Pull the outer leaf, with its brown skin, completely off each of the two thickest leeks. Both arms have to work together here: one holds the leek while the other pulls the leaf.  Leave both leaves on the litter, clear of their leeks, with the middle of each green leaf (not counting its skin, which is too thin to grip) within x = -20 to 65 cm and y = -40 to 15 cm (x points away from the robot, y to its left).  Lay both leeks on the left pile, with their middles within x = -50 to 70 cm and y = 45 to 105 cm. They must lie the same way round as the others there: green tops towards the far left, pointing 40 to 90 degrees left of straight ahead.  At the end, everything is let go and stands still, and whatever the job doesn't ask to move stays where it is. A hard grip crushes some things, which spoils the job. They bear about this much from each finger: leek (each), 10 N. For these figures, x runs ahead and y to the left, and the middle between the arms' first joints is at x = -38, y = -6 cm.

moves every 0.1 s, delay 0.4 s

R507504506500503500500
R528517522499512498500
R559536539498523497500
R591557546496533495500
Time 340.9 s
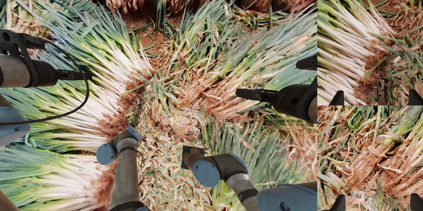C577 R579585281506588547599500487087 L409583304505588547599501489088

R615573538496539495500
R627583520495541494500
R623582500496538494500
R602571486496530495500
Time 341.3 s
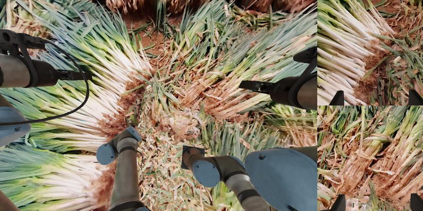C577 R597596292520588542593496464087 L409583304505588547599501489088

R567548485498520497500
R530522491499509499500
R507505498
hold
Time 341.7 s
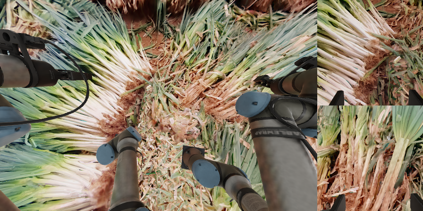C577 R640625296543588522565487425087 L409583304505588547599501489088

hold
hold
R505504503
R517513512499503500500
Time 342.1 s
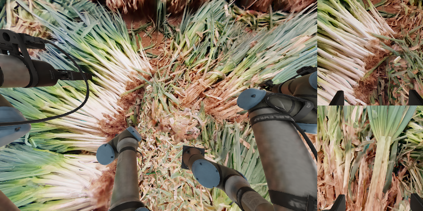C577 R648630294545588518559486420087 L409583304505588547599501489088

R536528523498506499500
R553545532497509499500
R565562533496510499500
R571576529496510500500
R570583521495510499500
R563583512496509499500
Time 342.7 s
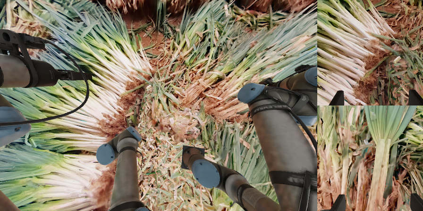C577 R659639300547587513554484418087 L409583304505588547599501489088

R550570505497508499500
R532548500498505500500
R515522500
R504506500
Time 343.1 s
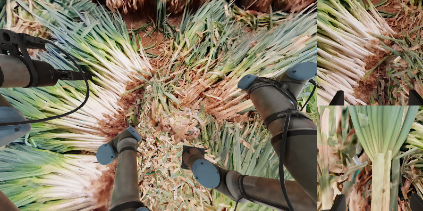C577 R684668309548587502543478413087 L409583304505588547599501489088

hold
hold
hold
R503503499500500500460
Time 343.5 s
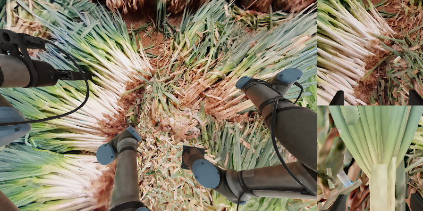C577 R692680310548588499540477411087 L409583304505588547599501489088

R505506499500500500460
R505507499500500500460
R504507500500500500468
R504507499500500500484
R505507499500500500492
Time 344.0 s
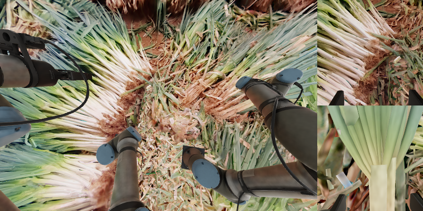C577 R692681309548587498539477411071 L409583304505588547599501489088

R504507500
R504506501
R503506500
R503505500
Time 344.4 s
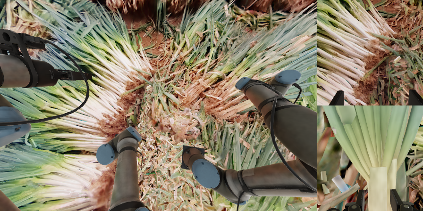C577 R694684309549587498539476411039 L409583304505588547599501489088

R502504500
R502504500
R502503500
R502504501
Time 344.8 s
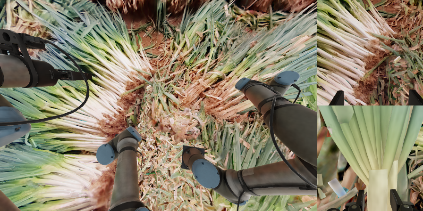C577 R695686309549587498539476411039 L409583304505588547599501489088

R501503501
R501503500
R501503500
R501504500
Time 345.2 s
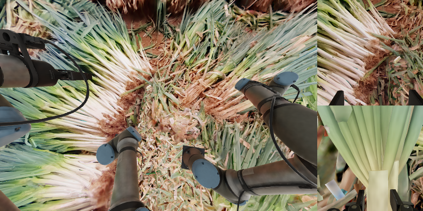C577 R696687309549587498539476411039 L409583304505588547599501489088

R501503500
R501502500
R502502500
R501502501
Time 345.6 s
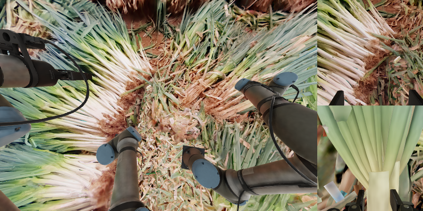C577 R696688309549587498539476411039 L409583304505588547599501489088

R501502501
R501503500
R501502500
R501502500
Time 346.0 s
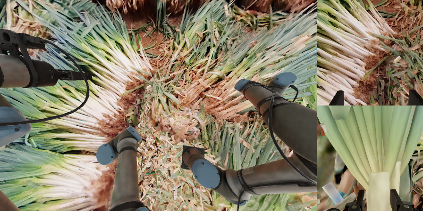C577 R697689309549587498539476411039 L409583304505588547599501489088

R501502501
R501502501
hold
hold
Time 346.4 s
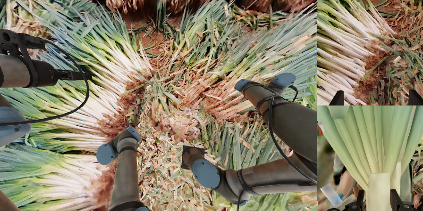C577 R697689309549587498539476411039 L409583304505588547599501489088

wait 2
R500500500500500500490
R500500500500500500490
R500500500500500500490
R496498498
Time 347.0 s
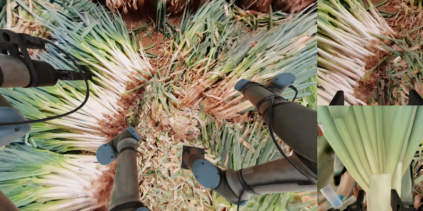C577 R698690309548587498539476411039 L409583304505588547599501489088

R498498500
R500500500
hold
R501500502
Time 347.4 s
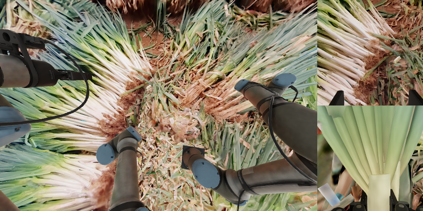C577 R698690309549587498539476411029 L409583304505588547599501489087

hold
hold
R500500499500500500506
R500500499500500500506
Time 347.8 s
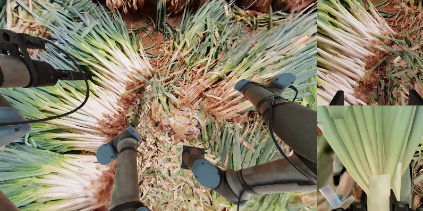C577 R698690309548587498539477411029 L409583304505588547599501489087

R500500499500500500506
hold
hold
hold
hold
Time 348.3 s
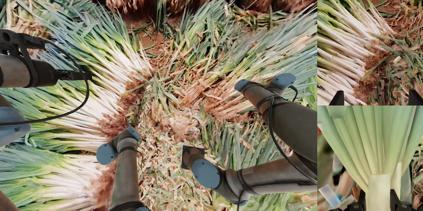C577 R698690308548587498539476411035 L409583304505588547599501489087

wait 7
R500500500500500500494
R500500500500500500494
R500500500500500500494
hold
hold
hold
hold
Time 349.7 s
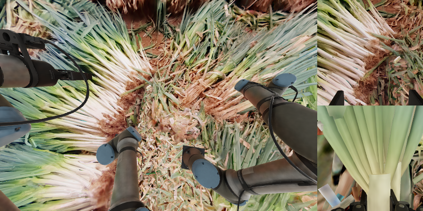C577 R698690308548587498539477411030 L409583304505588547599501489087

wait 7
R500500500500500500507
R500500500500500500507
R500500500500500500507
hold
hold
hold
hold
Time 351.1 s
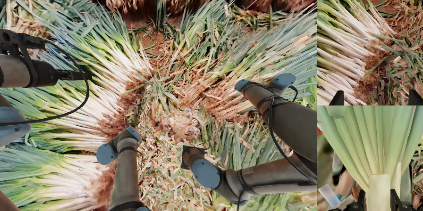C577 R698690308548587498539477411037 L409583304505588547599501489087

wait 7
R500500500500500500493
R500500500500500500493
R500500500500500500493
hold
hold
hold
hold
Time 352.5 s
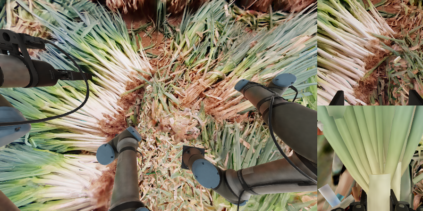C577 R698690308548587498539477411030 L409583304505588547599501489087

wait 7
R500498499501499498500
R500495498502498497500
R500491497504497495500
R500489497505496494500
R501487494506495493500
R501485494506495492500
R501482492506495493500
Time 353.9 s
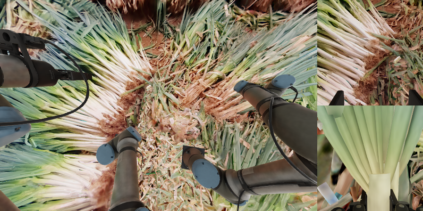C577 R698688308551586501540477411030 L409583304505588547599501489087

R502480492506495493500
R502479491506494494500
R502479491507495494500
R502478490507495494500
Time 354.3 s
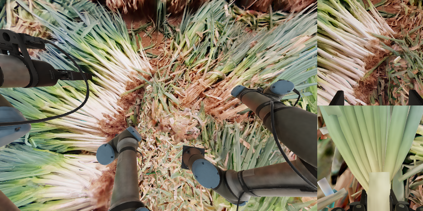C577 R698683305559580511544480412030 L409583304505588547599501489087

R503477491507495494500
R503477491507495495500
R503477491507495495500
R503477491507496496500
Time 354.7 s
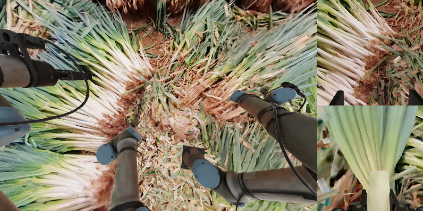C577 R699676302563574522548484414030 L409583304505588547599501489087

R504478491507496495500
R505477492507496496500
R505478492506496496500
R505477492506497497500
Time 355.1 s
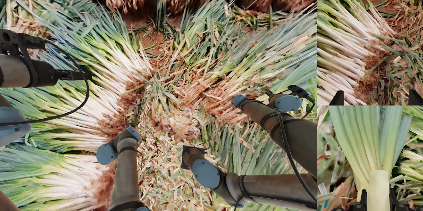C577 R700668298566568532553488416030 L409583304505588547599501489087

R505477492507497496500
R504477494508498495500
R504478496508498494500
R502481499508499494500
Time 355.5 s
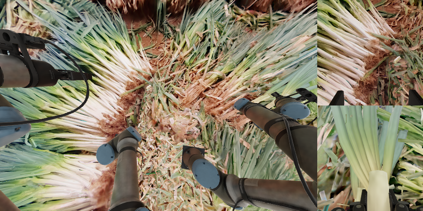C577 R701660295568562540556492418030 L409583304505588547599501489087

R501482500508500493500
R498484502508501493500
R497485504508501493500
R495483506509500493500
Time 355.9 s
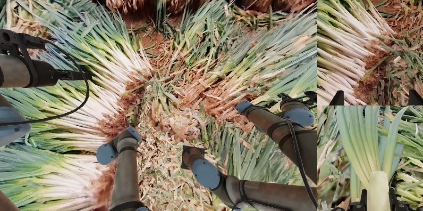C577 R703651294571552548558497418030 L409583304505588547599501489087

R494481507510499493500
R492478507510498493500
R491476508510497493500
R489475508510497494500
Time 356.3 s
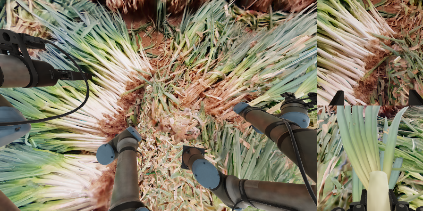C577 R702645295575540552557500418030 L409583304505588547599501489087

R488476509509496494500
R487477509509496495500
R487475509508496494500
R485476510508496495500
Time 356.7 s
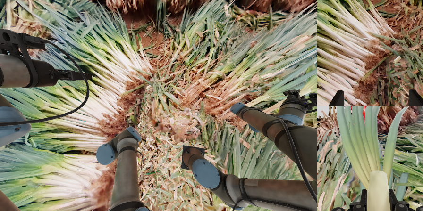C577 R699636297577526559560506420030 L409583304505588547599501489087

R484476511508495494500
R483476511509495495500
R483476511509495495500
R481477513508495495500
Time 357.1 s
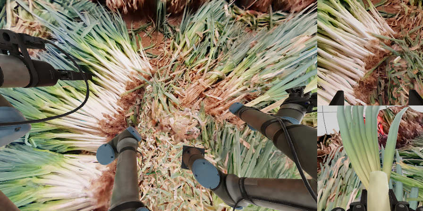C577 R694627300575514564564510424030 L409583304505588547599501489087

R481477513508495495500
R480478514508495495500
R480478513508495495500
R479479514508495495500
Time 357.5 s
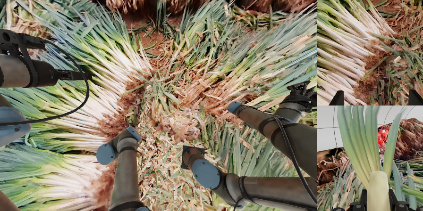C577 R688618304571502570569513429030 L409583304505588547599501489087

R480480514507495495500
R480481514507495495500
R480481513507496495500
R483485511506496496500
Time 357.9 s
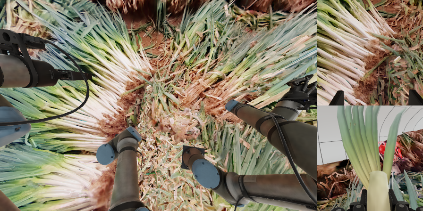C577 R681610309567490574574516435030 L409583304505588547599501489087

R487488509505497497500
R493495505502498499500
R497498503
hold
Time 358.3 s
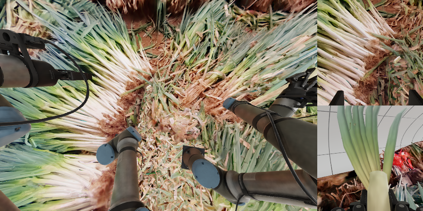C577 R674602313562479576579517440030 L409583304505588547599501489087

hold
hold
hold
R494499503501499500500 L495500501500499499460
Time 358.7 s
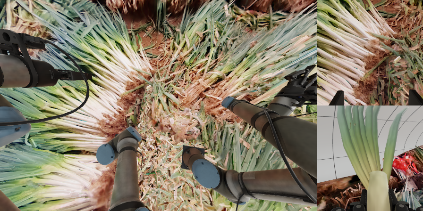C577 R672601314560478577580517442030 L409583304505588547599501489087

R489499506500498500500 L490501503500498499460
R485499508500497499500 L486501504501497498460
R485499508500497499500 L486501504501497499462
R488500506 L489501503501498499479
R488501506500498500500 L489501503500498499486
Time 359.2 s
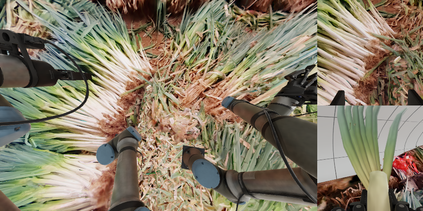C577 R670601316559477577580517443030 L407583304505588547599500490068

R488500506500497500500 L488501504500497498500
R485499508499497500500 L485501504500497498500
R485499508500497500500 L486501504501497498500
R485500508500497500500 L485501504501497499500
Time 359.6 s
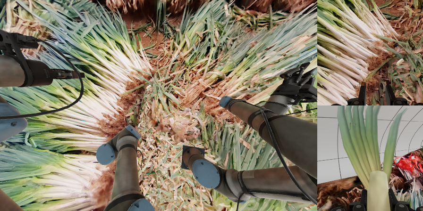C577 R666601318557476579582517445030 L403584305505587548600499493030

R485500508500497500500 L486501504501497498500
R485501508499496500500 L485502504500497498500
R487500507 L488501503500497498500
R487500506500497500500 L487501504500497499500
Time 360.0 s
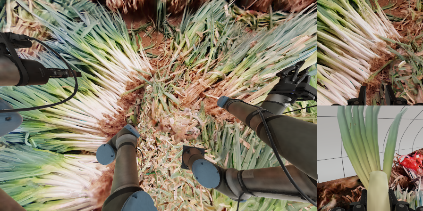C577 R661600321554476581584517449030 L398584307505587549600497497030

R486500507500497500500 L487500504501497499500
R485499507500497500500 L485500504501497499500
R485499508500497500500 L485500504501497498500
R485499508500497500500 L485501504500497498500
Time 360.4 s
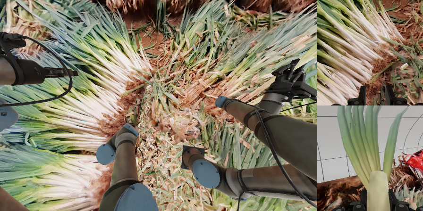C577 R656600323551477583586516452030 L393585308505587549600494500030

R485500508500497500500 L485501505500497498500
R484499508500497500500 L486501504500497499500
R484499507500497500500 L485500504501497499500
R490499504 L490500503
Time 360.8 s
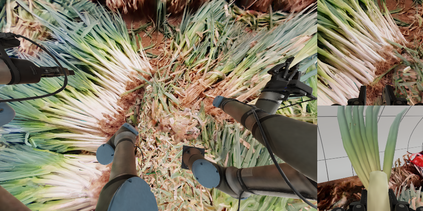C577 R650600326547477585588516455030 L388585309505586550600492504030

R490500504500498500500 L490500503501498499500
R489500506500497500500 L488500503501498498500
R485500508500497500500 L485500504501497498500
R485499507500497499500 L485501504500497498500
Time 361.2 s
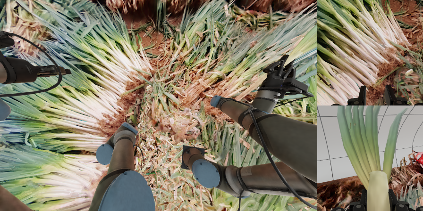C577 R645599329544477587590516459030 L383585311504586551599491508030

R484499507500497499500 L485501504500497499500
R485499507500497499500 L484501504500497498500
R484500508500497500500 L485500504501497498500
R485499507500497500500 L485500504501496498500
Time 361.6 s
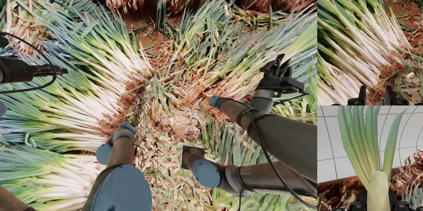C577 R641599331541477588591516461030 L379586312504585552599489510030

R490499504 L490500503
R490499504500497500500 L490500503
R488500506 L489500503500498499500
R484500508500497500500 L485501504501497498500
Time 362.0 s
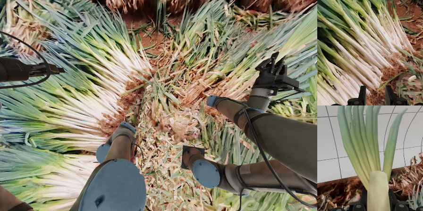C577 R635599334538477590592516465030 L373586313504585552598486514030

R484500507500497500500 L485501504501496498500
R485500506500496500500 L485501504501497499500
R484500507500496500500 L485501504500497499500
R485499507500497500500 L485500504501497498500
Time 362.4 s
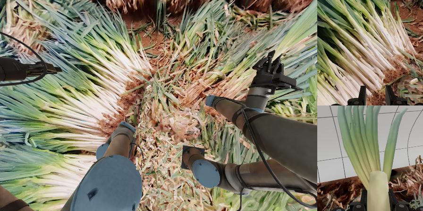C577 R631598336535476591593516468030 L369586314504585553597485517030

R484499507499497500500 L485500505501497498500
R490499505 L490500503
R490500504500498499500 L490500503500498499500
R488500505500498499500 L488500503500497499500
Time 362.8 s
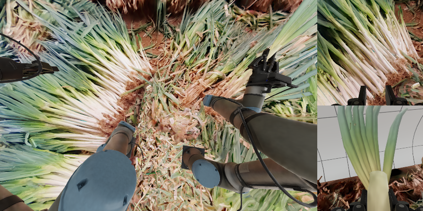C577 R625598338531476592595516472030 L364587316504584553596483521030

R484500507500497499500 L485500504500496498500
R484501508499497500500 L485501504501497499500
R485500507500497500500 L485501504501497498500
R484500507500496500500 L485501504501497499500
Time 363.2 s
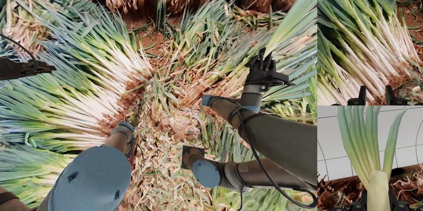C577 R621598340528476593596515475030 L360587317503584554595481524030

R485499506500496500500 L485501504500497498500
R484500507500497500500 L485500504501497499500
R489500505 L489500503
R489500504500498500500 L490500503501498499500
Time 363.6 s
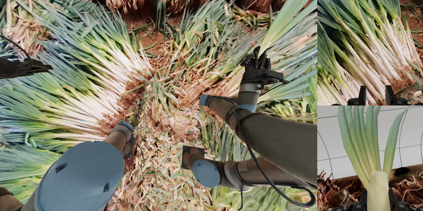C577 R616598342525477594597515479030 L354587318503584555594478528030

R489500504 L489501503500498498500
R484500506500497500500 L485501504500497498500
R484499506500497500500 L485501504500496498500
R485500506500496500500 L485501504501496498500
